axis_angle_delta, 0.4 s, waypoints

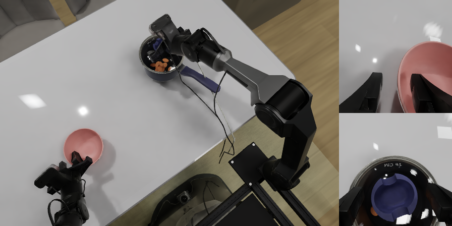R 551 -198 130, 65 11 -75, 15 -99 -1, 84. L 404 265 42, 81 -5 -59, 7 -98 17, 33. Camera 171 22 772, 25 -16 -96, -55 -83 0

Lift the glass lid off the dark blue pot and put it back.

right position: -3.7 -0.6 5.6; rotation: -0.41 -0.66 0.63 0.3
left position: -2.4 0.7 5.0; rotation: -0.10 -0.95 0.31 2.6; gripper: 3.4
